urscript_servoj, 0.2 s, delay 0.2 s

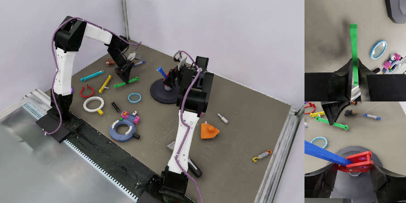R joints 20 131 95 -1 -64 -36, 459 17 100, 0 97 -26, 100 0 0, 70. L joints 2 118 80 -46 33 9, 363 230 33, 10 -54 -84, -18 -83 52, 10. Camera -230 -399 776, 54 42 -73, 60 -80 -1
servoj([0.3516, 2.2943, 1.6584, -0.0171, -1.1255, -0.6236]) # right
rq_move(50) # right
servoj([0.0399, 2.0537, 1.3938, -0.8055, 0.5759, 0.1600]) # left
rq_move(226) # left

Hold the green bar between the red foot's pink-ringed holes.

rq_move(170) # right
servoj([0.1045, 2.0920, 1.3543, -0.9785, 0.8513, 0.4823]) # left
rq_move(255) # left
